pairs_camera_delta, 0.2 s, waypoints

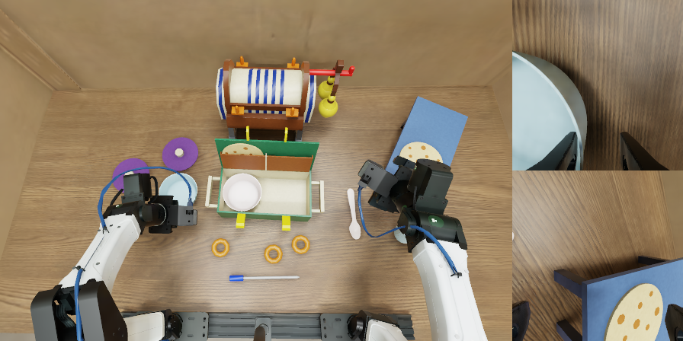R 336 14 708, 14 -36 92, 36 -85 -39, 85. L -241 128 839, 20 12 97, 1 99 -12, 27. Camera 869, -3 -33 -94

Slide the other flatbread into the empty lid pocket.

R: position x=+58 y=+25 z=+16 rotation rx=+2.5 ry=+11.7 rz=+2.9 grip=+7 | L: position x=+0 y=-1 z=+0 rotation rx=-0.5 ry=+0.3 rz=+0.5 grip=-1
